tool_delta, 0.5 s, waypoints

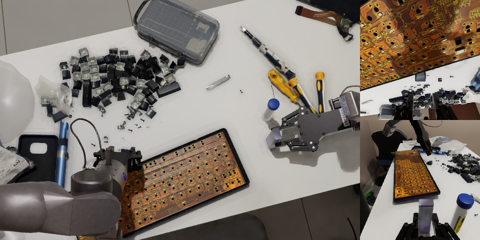R 198 1029 253, -94 28 -20, -21 0 98, 23. L -114 1015 219, 3 88 48, -100 0 5, 33. Camera 1076, 0 96 27, 100 0 0

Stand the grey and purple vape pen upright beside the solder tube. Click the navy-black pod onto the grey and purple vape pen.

R500500500500500500477 L516496536502501503501
